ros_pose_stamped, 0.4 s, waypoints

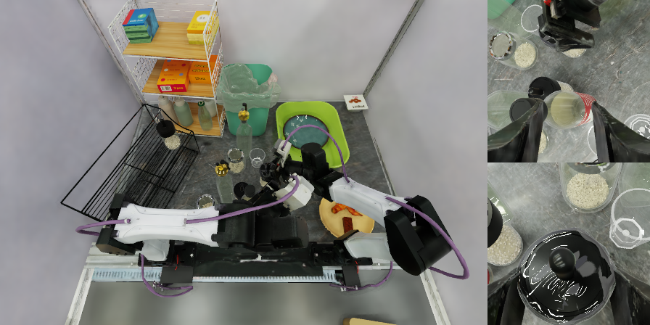R 275 -56 127, 39 84 -38, 90 -43 -3, 61. L 114 -42 279, 80 -34 -49, -54 -76 -36, 39. Camera -114 17 859, 50 2 -86, 0 -100 -2
right_pose: {position: {x: 0.2749, y: -0.0556, z: 0.1271}, orientation: {x: -0.707, y: -0.438, z: -0.463, w: 0.307}}
right_gripper: {position: 0.0614}
left_pose: {position: {x: 0.1137, y: -0.0421, z: 0.2791}, orientation: {x: -0.791, y: 0.347, z: -0.504, w: 0.004}}
left_gripper: {position: 0.0391}

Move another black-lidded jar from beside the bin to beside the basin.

right_pose: {position: {x: 0.2844, y: -0.0510, z: 0.1148}, orientation: {x: -0.689, y: -0.431, z: -0.498, w: 0.303}}
right_gripper: {position: 0.0201}
left_pose: {position: {x: 0.1137, y: -0.0420, z: 0.2791}, orientation: {x: -0.791, y: 0.347, z: -0.504, w: 0.005}}
left_gripper: {position: 0.0404}
